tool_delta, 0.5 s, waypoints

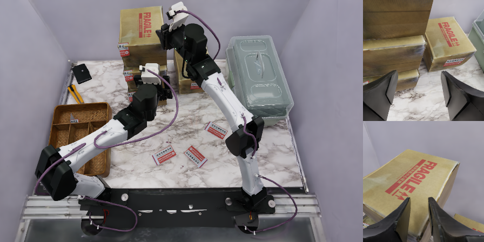R -69 565 660, -60 -9 80, 80 -3 60, 25. L -82 695 526, 14 13 98, 99 -12 -12, 64. Camera 982, 1 89 46, 100 -1 0

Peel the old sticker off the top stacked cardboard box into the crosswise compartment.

R491477515498499500501 L566446504513498495501
